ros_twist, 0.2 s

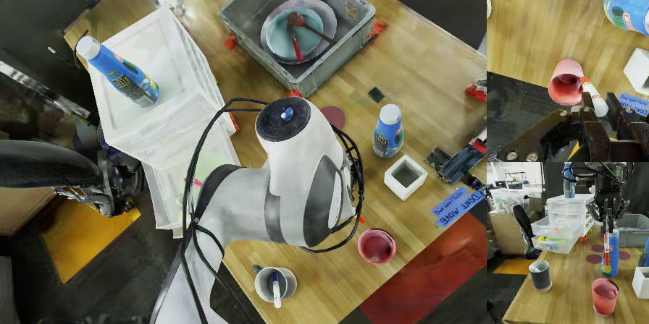R 598 -146 259, -9 -13 -99, 88 -48 -2, 15. Camera 467 -203 979, 26 35 -90, 11 -94 -33

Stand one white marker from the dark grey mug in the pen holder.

twist: {linear: {x: 0.163, y: -0.223, z: -0.005}, angular: {x: 0.11, y: -0.31, z: -0.55}}
gripper: {position: 0.000}
